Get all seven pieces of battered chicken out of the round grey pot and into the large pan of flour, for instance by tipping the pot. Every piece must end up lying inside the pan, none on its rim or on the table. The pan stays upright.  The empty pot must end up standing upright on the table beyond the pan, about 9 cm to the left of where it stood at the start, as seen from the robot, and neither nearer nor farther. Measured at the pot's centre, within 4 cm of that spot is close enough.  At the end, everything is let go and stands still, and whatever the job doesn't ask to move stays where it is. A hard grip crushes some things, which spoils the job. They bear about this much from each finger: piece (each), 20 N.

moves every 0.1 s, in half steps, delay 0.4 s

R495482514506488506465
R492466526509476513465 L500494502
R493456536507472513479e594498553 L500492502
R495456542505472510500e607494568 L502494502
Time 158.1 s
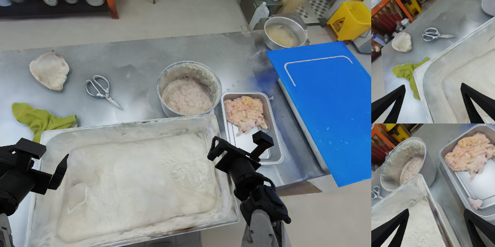C568 R539625286496564576587540471089e550631145 L417621279496562578588540473089e437632140

R480462549499466512500e604492588 L502494500
R478462555495464510500e587492602 L500496500
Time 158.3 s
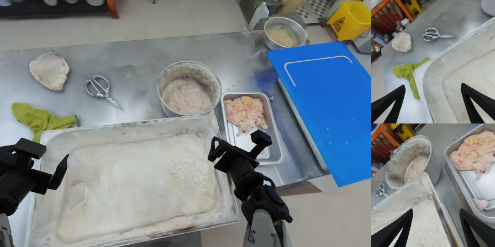C568 R537623287487562577587545478065e552631146 L417621279496562578588540473089e437632140

R476466560494468504500
R469474562490472499500
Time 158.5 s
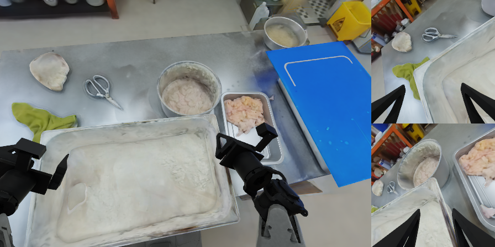C568 R536618290477559577586550487052e559631151 L417621279496562578588540473089e437632140

R460488559486474495500e601456628
R460492561487474491500e597444633
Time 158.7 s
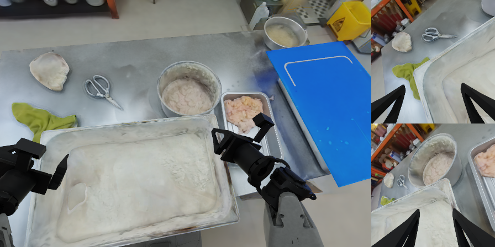C568 R532615294463559572584555498053e569630159 L417621279496562578588540473089e437632140

R474496554489482489500e580446610
R468502558491484485500e558448614
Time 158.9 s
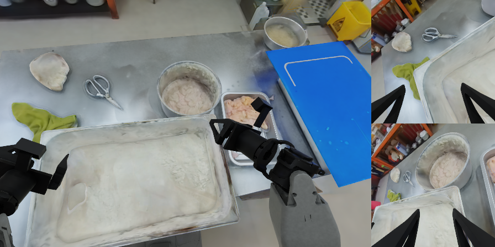C568 R529612299454560566582556505053e576628170 L417621279496562578588540473089e437632140

R461502561493484483500e536450617
R461504561493484483500e522454612
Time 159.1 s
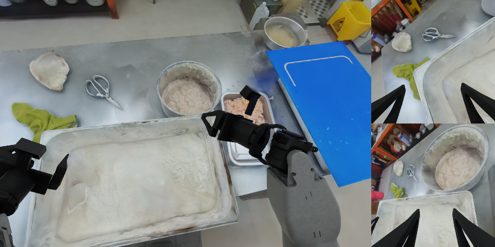C568 R523611303449563558582556511053e584625180 L417621279496562578588540473089e437632140

R454510561495486480500e510454611
R451514565498486474500e502452614
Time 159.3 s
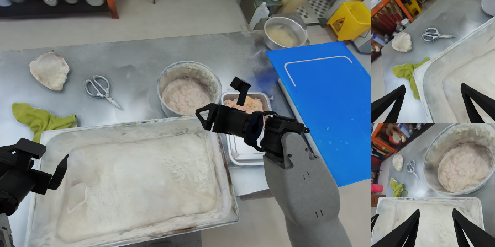C568 R519612306447567552583554514053e590621190 L417621279496562578588540473089e437632140

R451514563500486474500e496452610
R445518566504486472500e486454607
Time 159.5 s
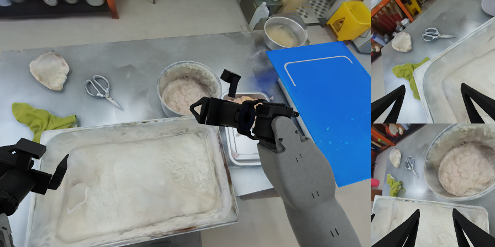C568 R515613310447571547584551517053e594617199 L417621279496562578588540473089e437632140

R443522568508486469500e478454605
R451518563510490471500e479458591
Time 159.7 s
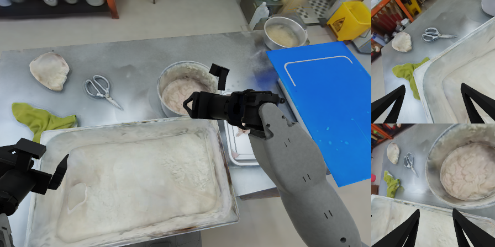C568 R511615314449574543586547520053e594614207 L417621279496562578588540473089e437632140

R452516559514490471500e474462582
R456512555516492475500e473466570
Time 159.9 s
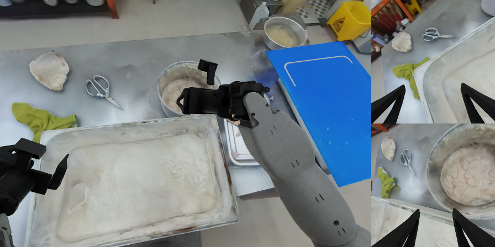C568 R506617318452578540588542524053e594611214 L417621279496562578588540473089e437632140

R459506545513494481500
R476498532509498491500
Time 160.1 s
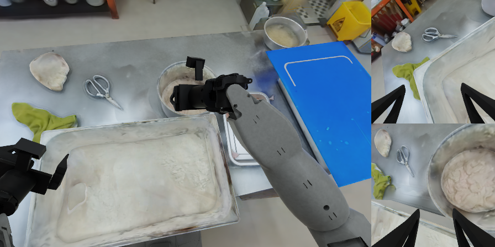C568 R501620321457581539590534528053e593607222 L417621279496562578588540473089e437632140

R480500525507498492500e501468536
R485510519507498490500e511458539
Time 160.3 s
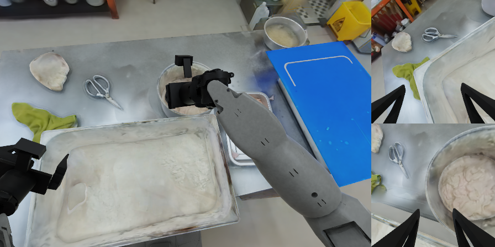C568 R497623326464584541591523533053e591604228 L417621279496562578588540473089e437632140

R492504526509498489500
R498490530511500493500
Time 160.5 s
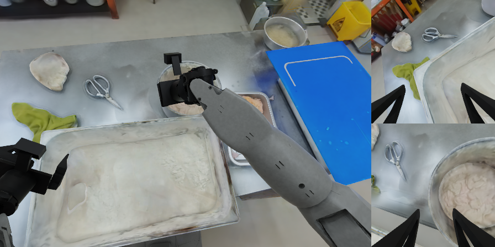C568 R493624329467584543592517536053e588602233 L417621279496562578588540473089e437632140

R496494526508502495500e506466530
R487504513504500494500e510458533
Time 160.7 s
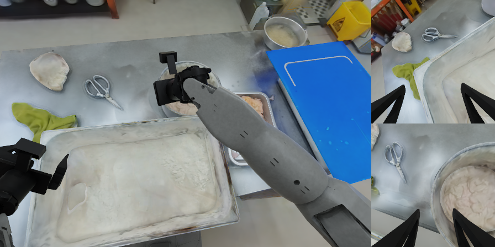C568 R490626329469584543591514538053e588600236 L417621279496562578588540473089e437632140

R489500515504498494500
R498488526508500495500
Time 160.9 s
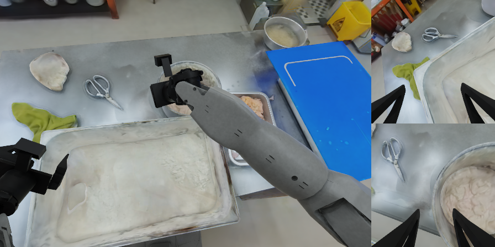C568 R490627331471584545591510539053e589597238 L417621279496562578588540473089e437632140

R500490522506502496500e506464527
R495496510e508468523
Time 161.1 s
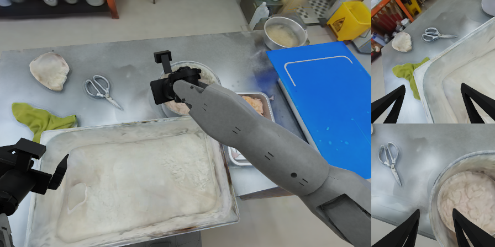C568 R489628332473584547592507540053e589595241 L417621279496562578588540473089e437632140

R499490510
R509486517
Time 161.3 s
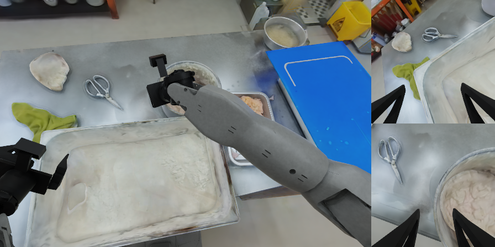C568 R488628332474584547591505541053e589592243 L417621279496562578588540473089e437632140

R507496511
R503500508
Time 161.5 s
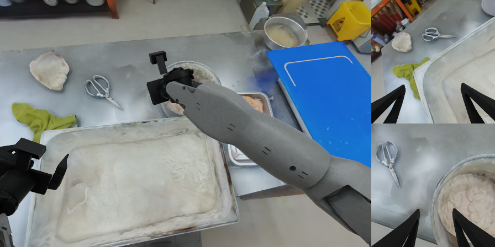C568 R487628333475584548591504541053e590590245 L417621279496562578588540473089e437632140

R502500504
hold
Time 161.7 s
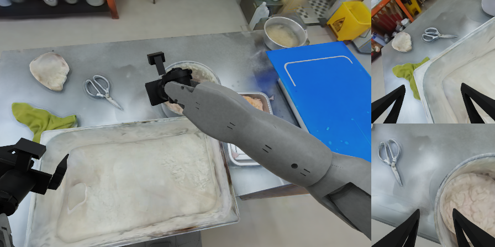C568 R487628333474584548591505541053e590588246 L417621279496562578588540473089e437632140

hold
hold
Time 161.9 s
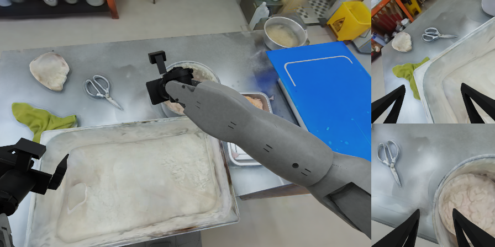C568 R487628333475584548591504541053e590588246 L417621279496562578588540473089e437632140

R492524505498502496500
R485544507495504492500
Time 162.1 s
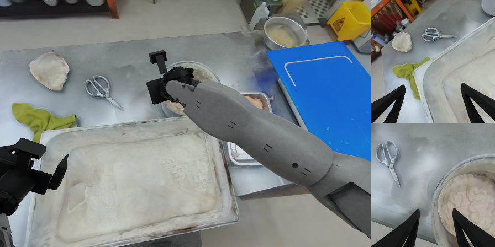C568 R488628334475584548591504540053e590588246 L417621279496562578588540473089e437632140

R477548506495502492500e472486528
R476528496e490470529
R490508505498500500500
R501500518
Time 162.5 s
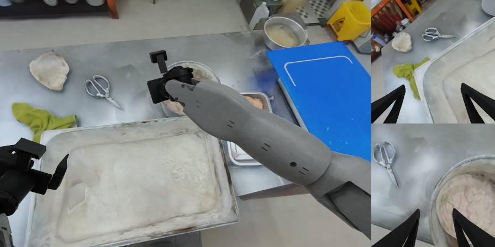C568 R488630336478584549592502538053e589588247 L417621279496562578588540473089e437632140

R501516512e499476518
R494522500e501470520
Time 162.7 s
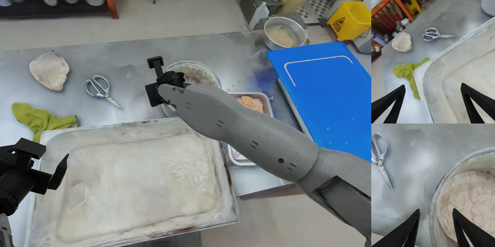C568 R486637334481586546592500539053e586588249 L417621279496562578588540473089e437632140

R496518498496498498500
R499500512
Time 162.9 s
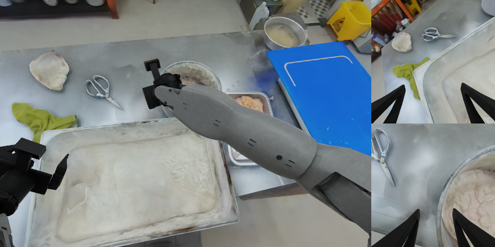C568 R485637335481586546592500538053e586586250 L417621279496562578588540473089e437632140

R499504510
R492512499e497480516
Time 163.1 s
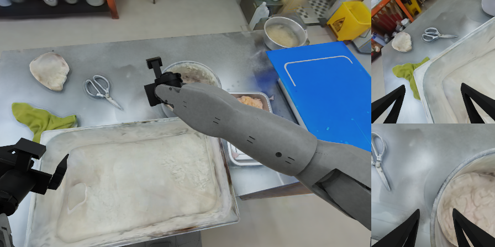C568 R485640336481586547593499538053e586584251 L417621279496562578588540473089e437632140

R492512497e499474518
R496500504
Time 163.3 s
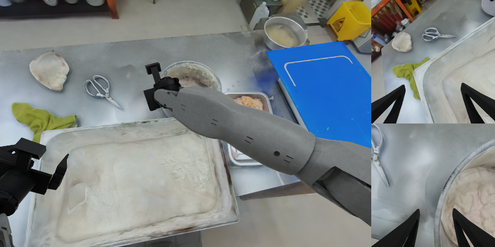C568 R486642335482587546593499538053e586583252 L417621279496562578588540473089e437632140

R497490510
R498492506
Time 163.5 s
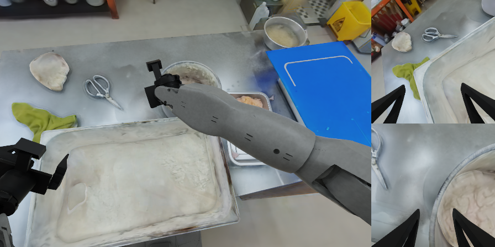C568 R486642337482587546593499537053e586582253 L417621279496562578588540473089e437632140

R496500498
R496502498
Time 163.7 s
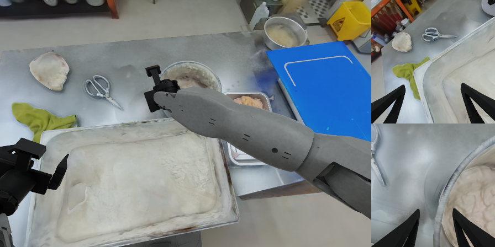C568 R485645335483588545592498538053e586580254 L417621279496562578588540473089e437632140

hold
R498500498498502500460
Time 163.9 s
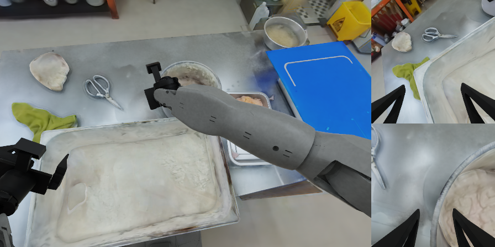C568 R485643337483587546593498538053e586579255 L417621279496562578588540473089e437632140

R498500498500502500460
R498502498500500500461
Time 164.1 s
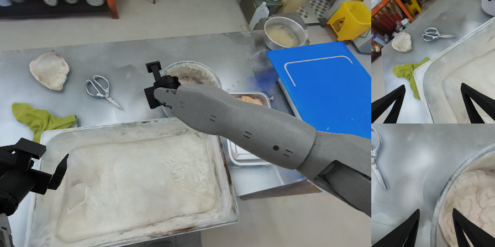C568 R485643337482587546593499538053e586579255 L417621279496562578588540473089e437632140

R500500500500500500482
R496500498498500502491
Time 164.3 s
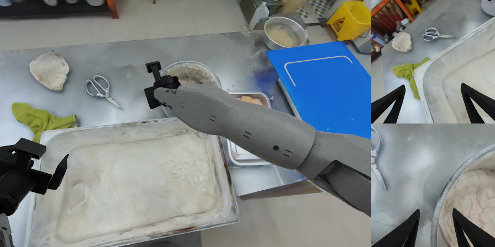C568 R485643337482587546593499538046e586579255 L417621279496562578588540473089e437632140

R496500498498500502491
R496500498498500502491
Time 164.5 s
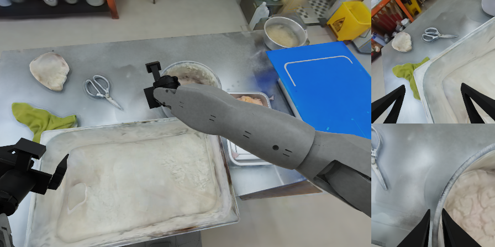C568 R485643337483587546593498537014e586579255 L417621279496562578588540473089e437632140

R496474500498498504491
R494446504498496504491
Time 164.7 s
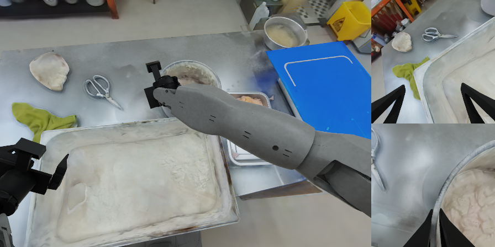C568 R486643337484587547593497537010e586579255 L417621279496562578588540473089e437632140

R489416511499492508491
R484392523503488512492
R480378529505486516493e520430524
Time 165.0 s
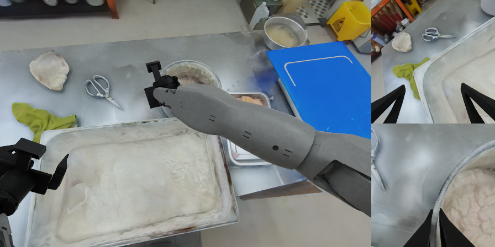C568 R486642337484587547593498537010e586579255 L417621279496562578588540473089e437632140

R484370533507486517493e520422526
R497396536512492507494
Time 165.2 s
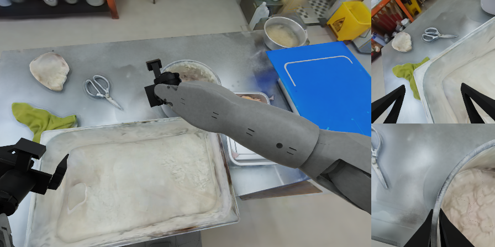C568 R486639337482588544592500538009e587577256 L417621279496562578588540473089e437632140

R515426543516502497494
R519456539517506493494
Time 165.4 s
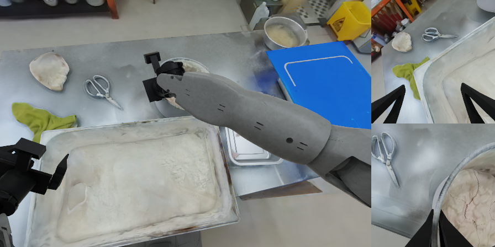C568 R483632336474588540590507543008e588573257 L417621279496562578588540473089e437632140

R514474525510504495494
R511476521508502497494
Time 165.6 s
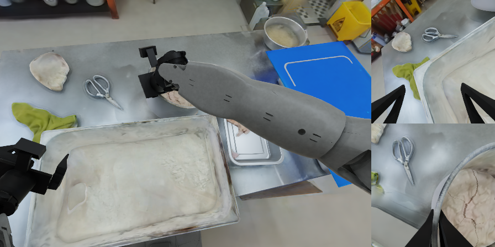C568 R479625335464587535586516548007e590568258 L417621279496562578588540473089e437632140

R508468523510502497494
R506470523510502497494
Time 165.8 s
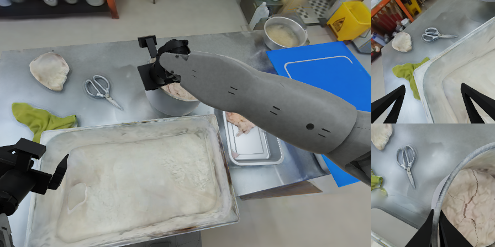C568 R479620337465586537586514548007e590566259 L417621279496562578588540473089e437632140

R507476517508502497494
R501488508
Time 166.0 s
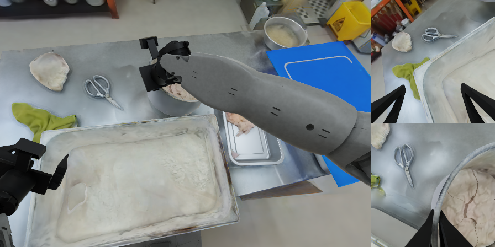C568 R480622337465586537587514548007e590566259 L417621279496562578588540473089e437632140

hold
hold
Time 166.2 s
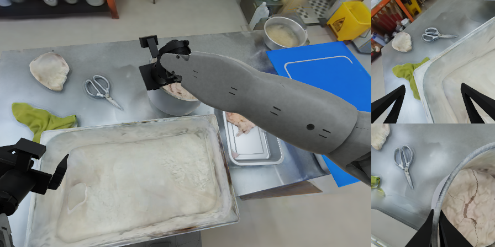C568 R481620338466586539587512548007e590566259 L417621279496562578588540473089e437632140

hold
R490454499499490508494
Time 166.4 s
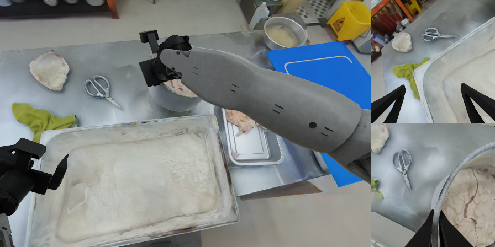C568 R481618340467585541587511548007e590565259 L417621279496562578588540473089e437632140

R480408499497482518494
R473372492496476524494
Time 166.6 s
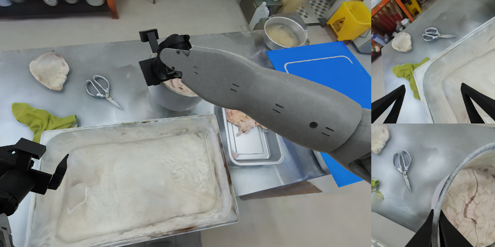C568 R481617340467585541587510548007e590565260 L417621279496562578588540473089e437632140

R473358490500476524494
R474372472498476524494e528432504
R474392450494476524494e530432500
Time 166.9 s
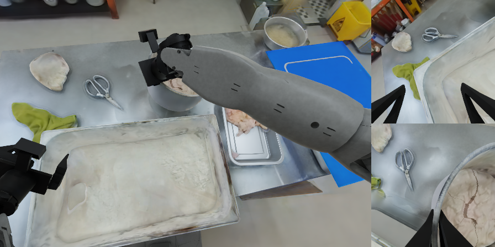C568 R480615339463585538585514552007e591564260 L417621279496562578588540473089e437632140

R473404428490476523494
R472404418490476523494
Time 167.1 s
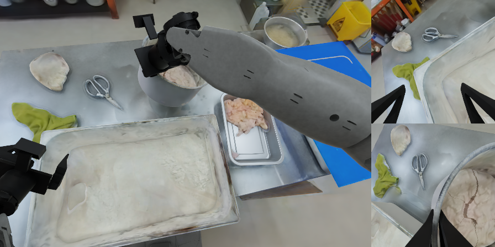C568 R476602338452581533578522558007e593560260 L417621279496562578588540473089e437632140

R477426424493482520494
R481448428491486517494e527462488
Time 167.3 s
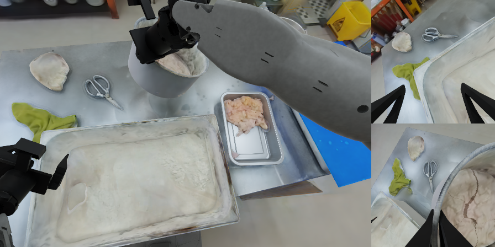C568 R474590335444578529571527564007e595554260 L417621279496562578588540473089e437632140

R485462433491488517494e527460488
R491466457493492512494
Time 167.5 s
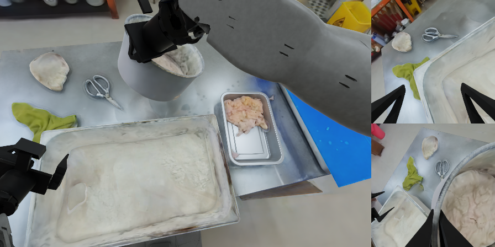C568 R471582327437574521564534569007e598550260 L417621279496562578588540473089e437632140

R489458455495494516494
R486460445493494518494
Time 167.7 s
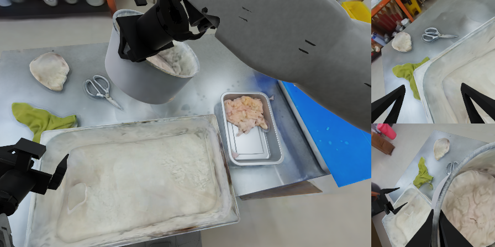C568 R469575320431571516557539572007e601548259 L417621279496562578588540473089e437632140

R485466425489492519494e525488482
R488480441489494515494e519484487
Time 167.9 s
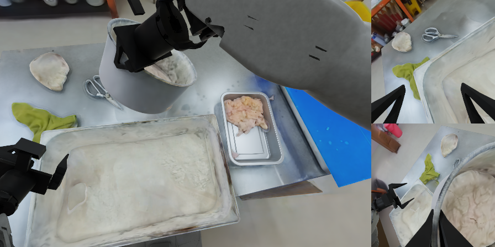C568 R468574313429569511553543573007e603544258 L417621279496562578588540473089e437632140

R490484441489494515494
R490478437489496519494
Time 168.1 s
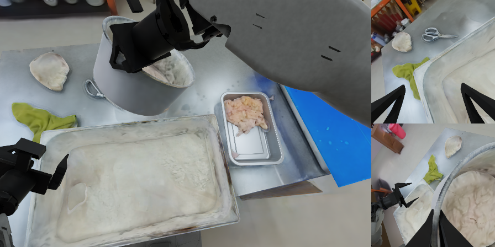C568 R467571310427567511551544574007e604543257 L417621279496562578588540473089e437632140

R491476429488498521494
R492486441487496517494
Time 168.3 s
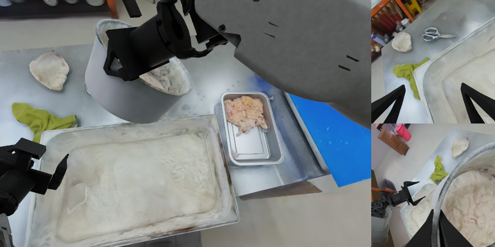C568 R466569303424564507547548574007e607543255 L417621279496562578588540473089e437632140

R494496437485496517494
R497498432484498521494
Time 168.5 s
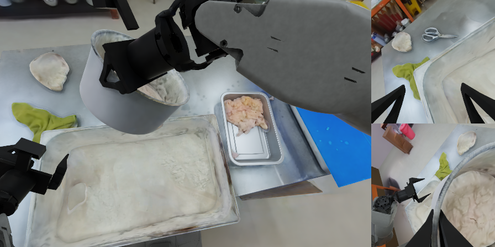C568 R466568298422562505545551574007e608542254 L417621279496562578588540473089e437632140

R502498422482500525494
R500498440483498519494
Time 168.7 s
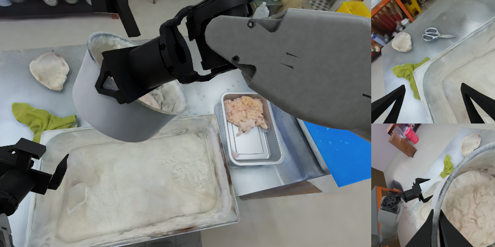C568 R465567292419558504542554573007e611543251 L417621279496562578588540473089e437632140

R504504442482500523494
R509506436482502529494
